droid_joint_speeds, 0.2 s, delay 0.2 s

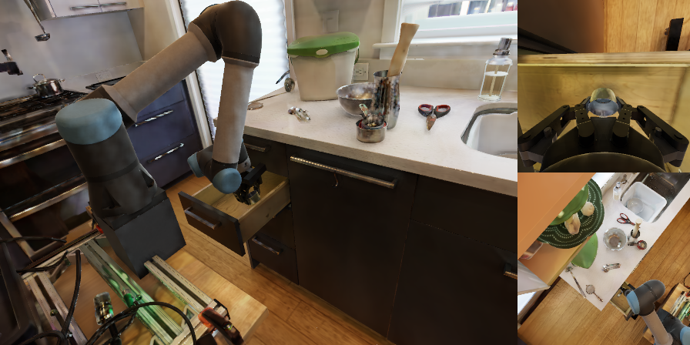R joints -198 -22 133 -211 -87 72, 420 16 -257, 18 0 -98, -98 0 -18, 48. Camera -165 -643 369, 60 62 -51, 65 -74 -13

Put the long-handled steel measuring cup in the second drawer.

[0.00, 0.06, -0.12, -0.01, 0.04, 0.01, 0.90]
